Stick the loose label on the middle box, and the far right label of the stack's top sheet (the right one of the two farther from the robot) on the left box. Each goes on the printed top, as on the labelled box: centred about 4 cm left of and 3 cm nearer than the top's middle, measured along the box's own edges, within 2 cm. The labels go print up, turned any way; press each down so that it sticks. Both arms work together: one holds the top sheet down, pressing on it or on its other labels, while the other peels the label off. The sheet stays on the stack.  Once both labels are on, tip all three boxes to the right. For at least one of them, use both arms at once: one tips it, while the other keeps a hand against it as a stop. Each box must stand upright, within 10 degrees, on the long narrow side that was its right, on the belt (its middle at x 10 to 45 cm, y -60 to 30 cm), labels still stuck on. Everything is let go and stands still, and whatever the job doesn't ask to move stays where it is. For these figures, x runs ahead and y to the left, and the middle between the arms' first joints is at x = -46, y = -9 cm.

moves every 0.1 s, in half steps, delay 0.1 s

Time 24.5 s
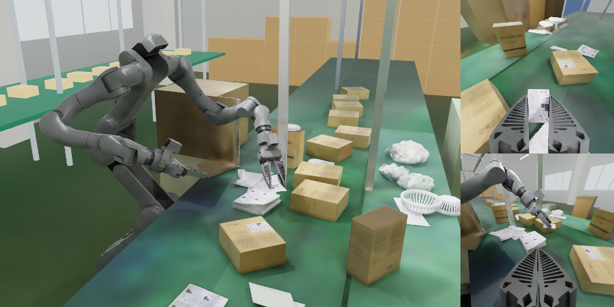C520 R472671655580546539544500410000e328626662 L547687666519572433404500473054e485633787

R527518518 L540504524501488502500
R530520521498496501500 L544500524500486500500
R539530534497494503500 L557498530500482500500
R549532538497492503500 L562504535500480500500
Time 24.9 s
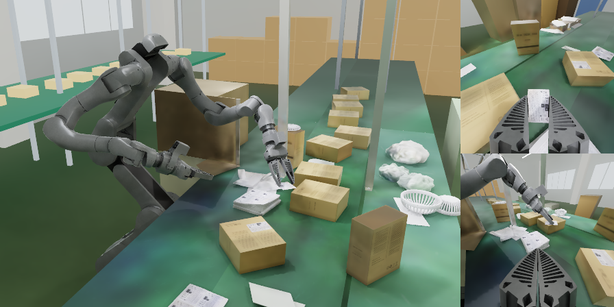C520 R478675661578547541546500411000e333630659 L558688672526572436407500462054e484633788

R536520523 L542502524500488500500
R536520521498496501500 L542502524500488500500
R542528532500494502500 L557500530500482500500
R550530534498494501500 L566498536502480500500
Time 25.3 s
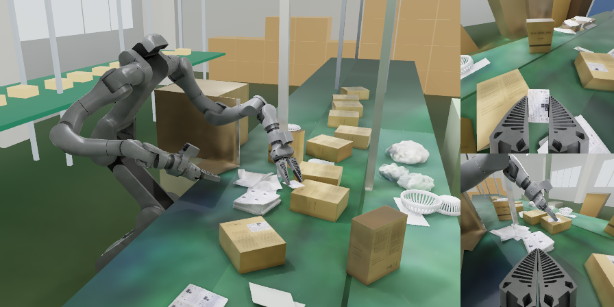C520 R486680668576548544550501414000e339634654 L568689679533572439412500452054e484633787

R537520519 L543498520500488502500
R536520521498496501500 L546498523500486500500
R542532532499494504500 L557498530500482500500
R552534535498494501500 L564498533500480500500
